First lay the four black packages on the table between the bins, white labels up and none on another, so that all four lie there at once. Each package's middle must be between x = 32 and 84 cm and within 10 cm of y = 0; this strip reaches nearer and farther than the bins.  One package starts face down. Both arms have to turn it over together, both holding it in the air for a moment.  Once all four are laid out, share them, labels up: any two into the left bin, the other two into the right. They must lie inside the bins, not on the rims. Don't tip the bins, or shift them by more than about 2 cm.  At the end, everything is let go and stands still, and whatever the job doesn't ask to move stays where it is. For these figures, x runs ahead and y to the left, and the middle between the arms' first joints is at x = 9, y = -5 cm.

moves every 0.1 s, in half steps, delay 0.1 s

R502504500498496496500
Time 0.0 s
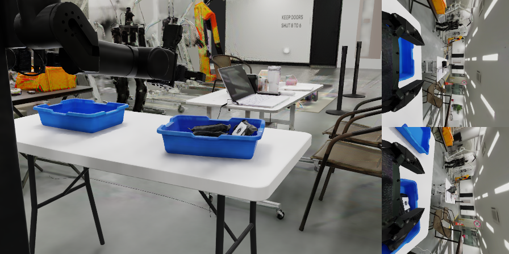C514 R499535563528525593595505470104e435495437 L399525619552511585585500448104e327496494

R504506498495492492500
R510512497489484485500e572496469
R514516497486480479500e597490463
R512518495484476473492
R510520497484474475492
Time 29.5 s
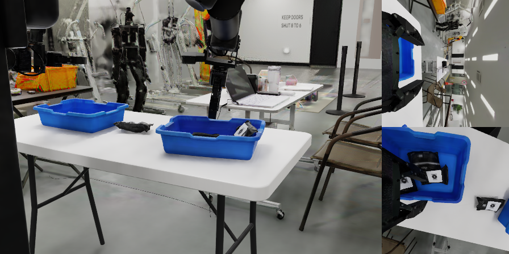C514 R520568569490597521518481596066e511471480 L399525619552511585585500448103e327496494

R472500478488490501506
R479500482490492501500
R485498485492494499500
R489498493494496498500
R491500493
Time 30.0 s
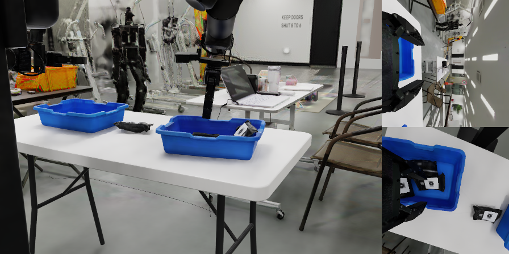C514 R515568565489599512512490599073e511471480 L399525619552511585585500448103e327496494

R489500493496496500500
R485500487492496501500
R485500489492496501500
R490498497
R494498498
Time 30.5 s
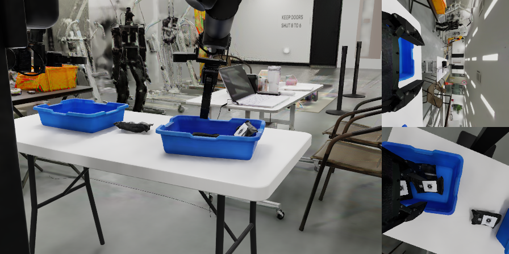C514 R513568562488599507511494599073e511471480 L399525619552511585585500448103e327496494

hold
hold
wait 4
R499516492498500500500
R501532486496502500500
R498556478492506501500
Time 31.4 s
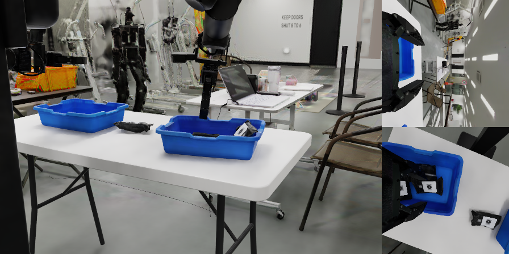C514 R513569562489599506510495599073e510471481 L399525619552511585585500448103e327496494

R496564478492508501500
R495550484494504500500
R500540496
R503538510
R501530512
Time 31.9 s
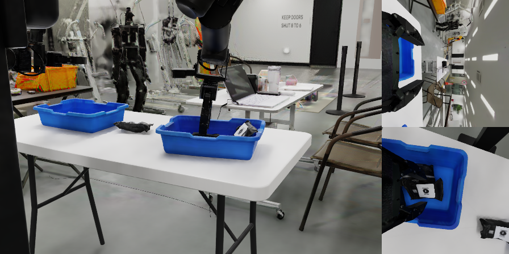C514 R513581558488599502513500599073e506475484 L399525619552511585585500448103e327496494

R501520516500502500491
R503516520500502500491
R503514520502500500493
R501508514
R503508510
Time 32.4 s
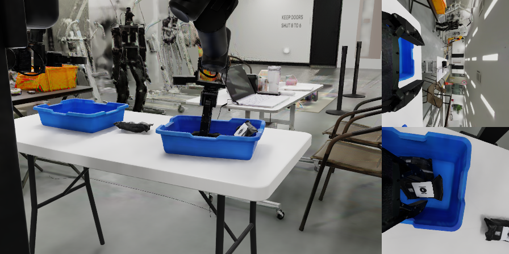C514 R513586561488599501514500599065e503477491 L399525619552511585585500448103e327496494

R501510508
R501512508
R501514508
R502510506
R500504504500500500466
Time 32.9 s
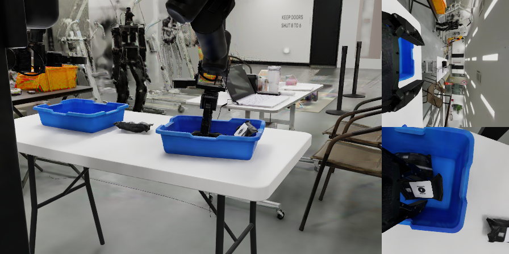C514 R513589562488599502514500599065e501478494 L399525619552511585585500448103e327496494

R500500504500500500466
R500498504500500500474
R500500502500500500480
R498500502500500500481
R498500500500500500481
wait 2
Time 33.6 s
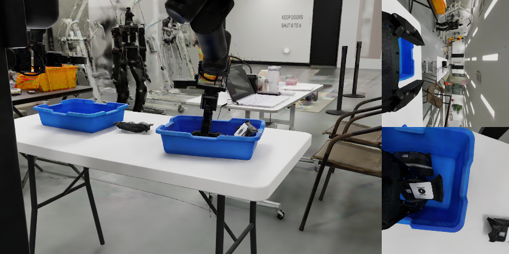C514 R513589563488599502514500599050e501478495 L399525619552511585585500448103e327496494

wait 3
R500480500
R502460500
R502422504
R502398504
R479398512504502500490
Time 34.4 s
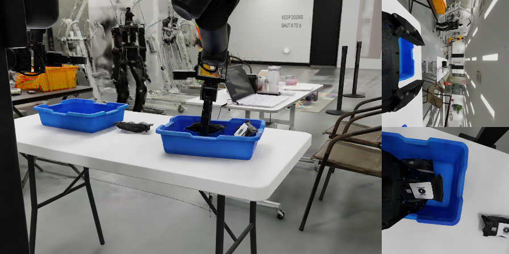C514 R513579562488599500514501599049e505476489 L399525619552511585585500448103e327496494

R457410517504506500490
R431452519504506502490
R427482522506508500490
R423500518504508500490
R443500512
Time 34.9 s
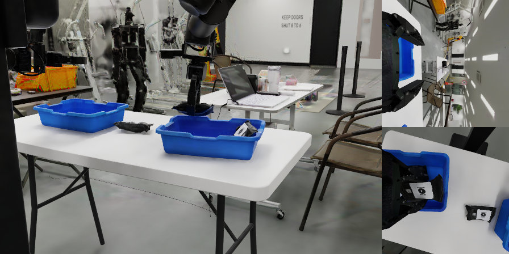C514 R501565566490599504521498598049e508474483 L399525619552511585585500448103e327496494

R445502514502504500490
R439500517502508498490
R417500520504506500490
R443500512e475526508
R445500512502504500490e471526510
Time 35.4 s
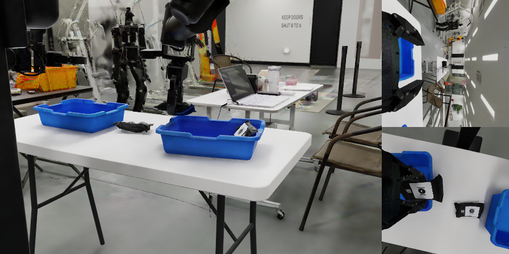C514 R487566569492599507526496596049e503479485 L399525619552511585585500448103e327496494

R437500517502510500490
R417500522504508502490
R443500514
R445500512502504500490
R439500517502508498490
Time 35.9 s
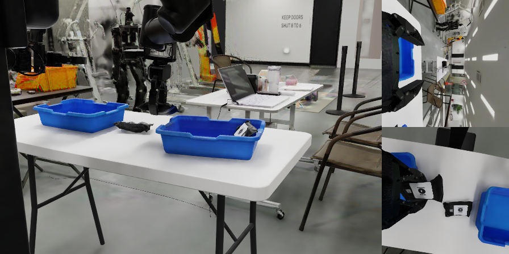C514 R473566573493599509533494594049e495485489 L399525619552511585585500448103e327496494

R417500520502508500490
R443500514
R445500514502504500490
R443500516502508500490
R421500518502508500490
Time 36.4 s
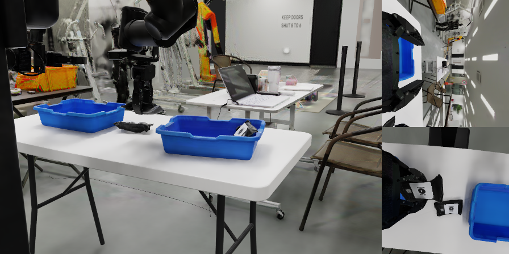C514 R459566577495599511539491592049e487489494 L399525619552511585585500448103e327496494

R447502512502506500490
R447508512502504500490
R445514518502508498490
R425518520502508500490
R447540514502506500490
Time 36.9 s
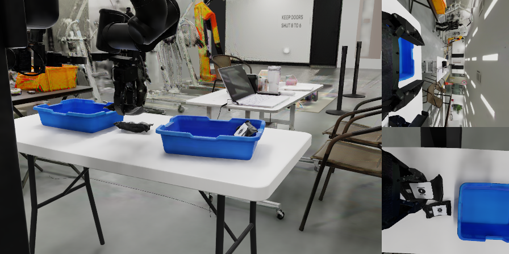C514 R444568580496599514545489589049e476492500 L399525619552511585585500448103e327496494

R472560506
R488566497
R494554498
R496542498
R500534500
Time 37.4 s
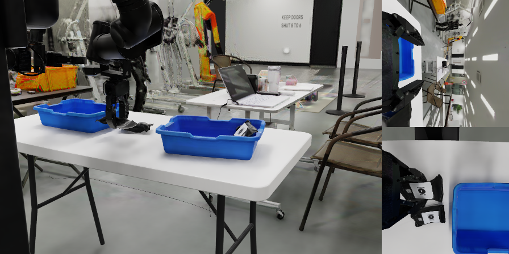C514 R438581582497599514546489588049e466495501 L399525619552511585585500448103e327496494

R500528500e501496508
R500522500e505494510
R506510504
R506508506
R502510504
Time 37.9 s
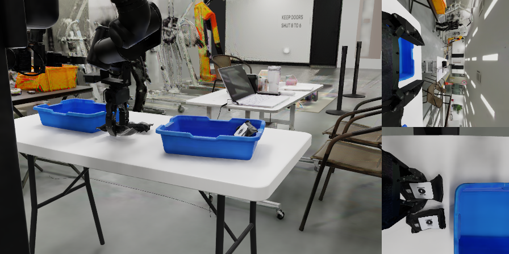C514 R438586581497599514546489588049e465495502 L399525619552511585585500448103e327496494

R500512504
R500514502
R500514502
R500508502500502500527e507494508
R500502502502502500527e509494507
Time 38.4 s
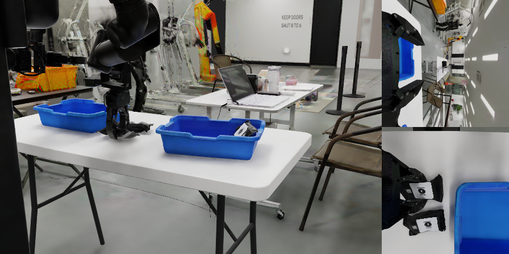C514 R437590581497599514547489588051e464495503 L399525619552511585585500448103e327496494

R504496506502500498522
R504496504500500500509
R502498504
hold
hold
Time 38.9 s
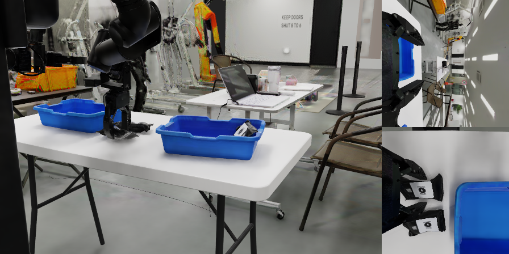C514 R438590582497599514547489588075e465494504 L399525619552511585585500448103e327496494

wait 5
R498480500
R498458500
R500422504
R504400502
R533404491504494500500
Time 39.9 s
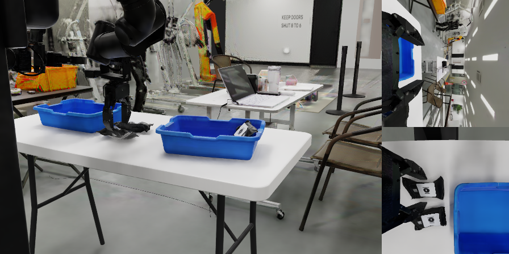C514 R438579581496599513548490587075e470492503 L399525619552511585585500448103e327496494

R562420477502492500500
R582460468500494498500
R576484472500494500500
R570500467498494502500
R548502476
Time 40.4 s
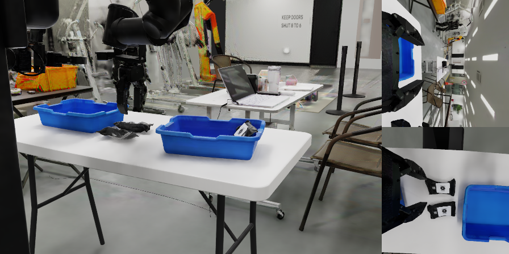C514 R452567575495599513542490590075e487488497 L399525619552511585585500448103e327496494

R546502474498496500505
R554500470498494502505
R572502465496496500500
R550502476
R546502476498496500500
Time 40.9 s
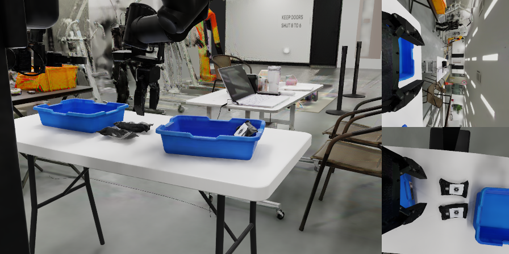C514 R466567569494599511539492592080e497484488 L399525619552511585585500448103e327496494

R552500470498492502500
R574502464498494502500
R548502476
R550502476498498500500
R554502470498496500500
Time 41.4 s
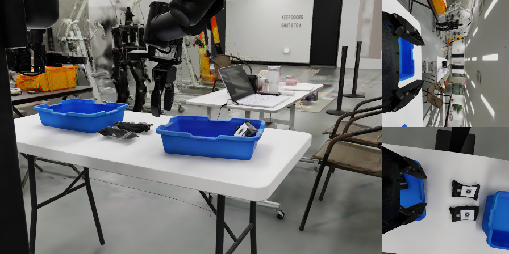C514 R478567563491599509534494594080e504479481 L399525619552511585585500448103e327496494

R576502466498496500500
R550502476
R554502476498498498506
R556504470498494500506
R576504464498496500505
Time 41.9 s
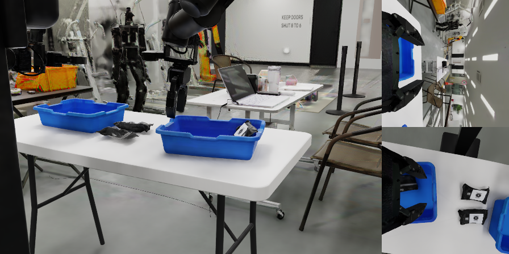C514 R491567557489599508530496595082e509474474 L399525619552511585585500448103e327496494

R552502474
R552502474498498500500
R556504470498494502500
R578504464498496500500
R552500478
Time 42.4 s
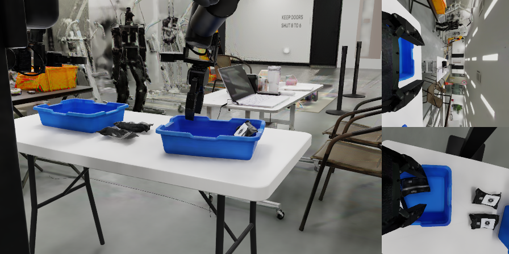C514 R505567550487599506526498597085e513469469 L399525619552511585585500448103e327496494

R549500480498498498500
R545500481498496500500
R552500476498498500500
R541500481498498500500
R533500485
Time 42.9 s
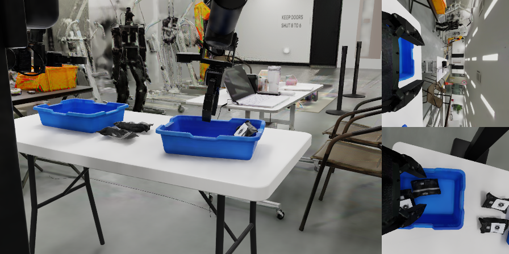C514 R516567544487599504523499597085e515465467 L399525619552511585585500448103e327496494

R519500493
R517500493500498500505
R516500495500498500505
R519500493
R516500493
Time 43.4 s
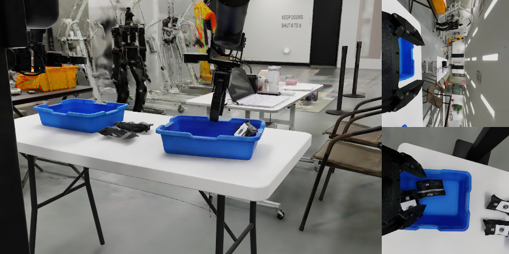C514 R521567542487599503521500598089e516464466 L399525619552511585585500448103e327496494

R516500493500498500500
R516500495
R514500495
R508500497
hold
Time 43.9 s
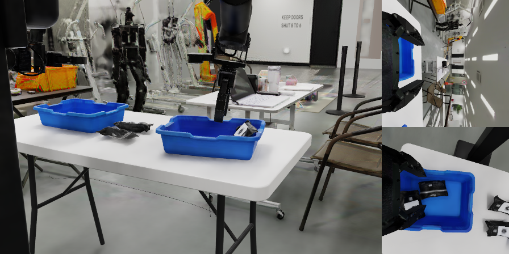C514 R524567541487599503520500598090e516464467 L399525619552511585585500448103e327496494

hold
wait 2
R504518498498496500500
R506534494494494500500
R508556493492494501500
R508562495492494503500
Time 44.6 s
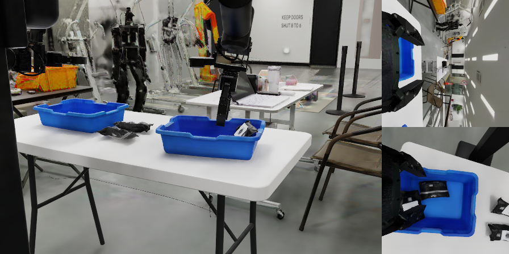C514 R525572540486599500518502598090e515466469 L399525619552511585585500448103e327496494

R506552496494496500500
R504542498
R500536500
R498534498
R500526500
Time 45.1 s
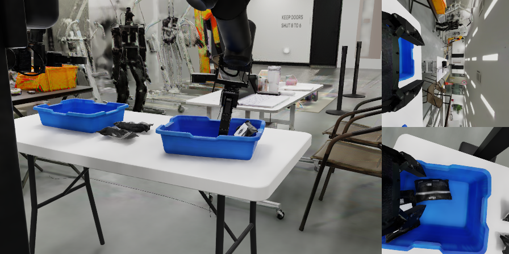C514 R526583540486599497516505599090e511471477 L399525619552511585585500448103e327496494

R500520498
R500518500
R500516498
R500516500
R500516498
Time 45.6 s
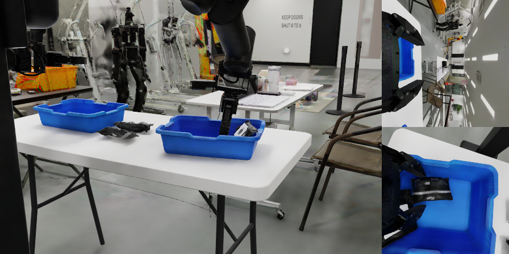C514 R526588540486599497516505599090e509474481 L399525619552511585585500448103e327496494

R500514500
R500508498
hold
hold
hold
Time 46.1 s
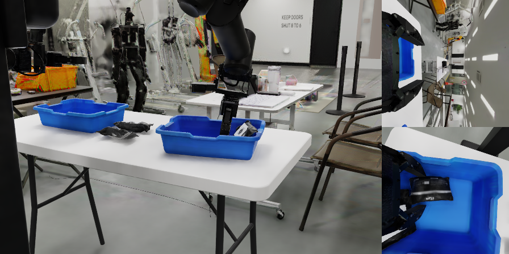C514 R526590540486599497516505599090e508475483 L399525619552511585585500448103e327496494

R500502500500500500460
R500502500500500500460
R500500500500500500462
R500500500500500500478
R498502498500500500478
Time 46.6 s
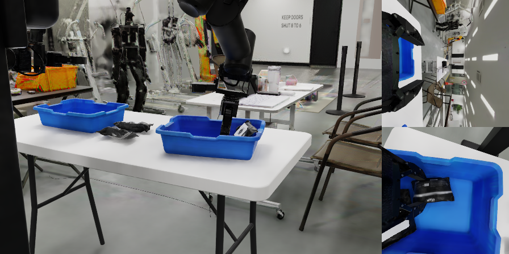C514 R526590540486599497516505599068e508474483 L399525619552511585585500448103e327496494

R498502498500500500478
hold
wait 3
R500486500
R500472502
R503444508
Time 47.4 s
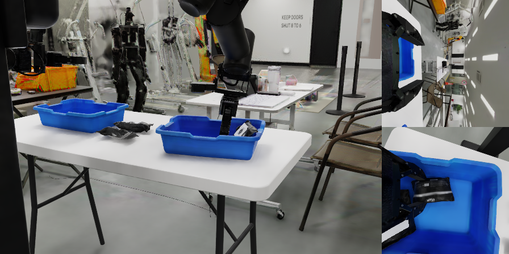C514 R526589539486599497515505599068e509474481 L399525619552511585585500448103e327496494

R505424514
R505414516
R505412516
R507428516
R507446516
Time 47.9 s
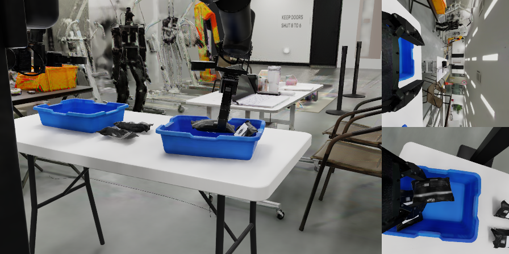C514 R526572541486599496515506599068e514467473 L399525619552511585585500448103e327496494

R505470510
R503486508
R502494504
R502494504
R502494504
R504494504
R502496504
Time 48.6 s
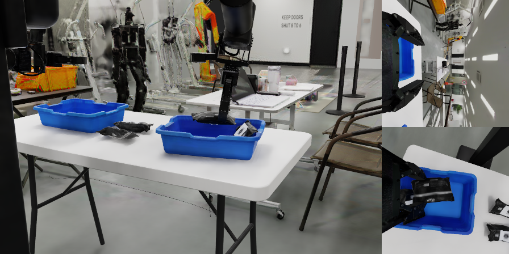C514 R526567542486599497515505599068e515465472 L399525619552511585585500448103e326496494

R502498502
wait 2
R486494505502502506490 L506500494500506498500
R471488508505502514490 L509500485500514498500
R449484514508504521490 L512500477502524496500e437486537
R435480517510506527490 L514500473502528496500e424482550
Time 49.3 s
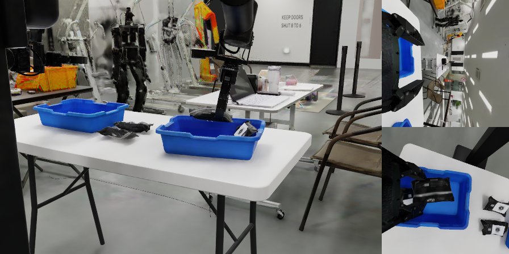C514 R522565544479598500517504598068e516464471 L401524617558509581581498442103e324495495

R447486512508504521490 L514506475502524500500
R449486512507504519490 L518506473500524498500
R437482517510504525490 L518504471500528494500
R441484514510504523490 L514500475502524496500e472492532
R443484514510506523490 L514500477502524496500e474494534
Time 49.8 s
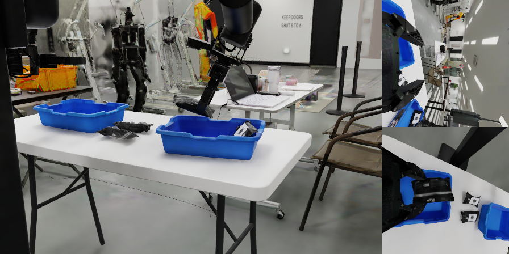C514 R508560549459591509521500598068e515465469 L405524611575506565566496425103e313492504

R433480517510506525490 L520500470502530496500
R443484514508504523490 L516502477502524496500
R439484515510504523490 L514500477502524496500
R433482517510506527490 L520500470502528494500
R439484513508504523490 L514500479502524496500
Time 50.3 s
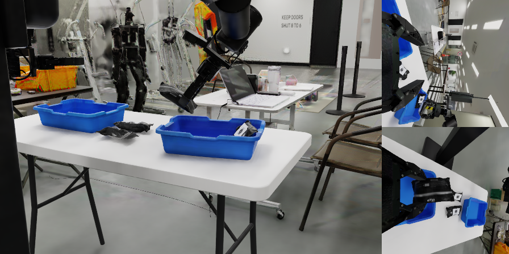C514 R493554553441579519526497596068e514468467 L409524603589501546546494411103e309492511

R441486514508506523490 L516500479502526496500
R435480519510506527490 L518498473502530496500
R439484515510504523490 L516500479502524496500
R441486514508506523490e477530492 L516500477502524496496
R433480517510508527490e473534490 L518500473502528494500
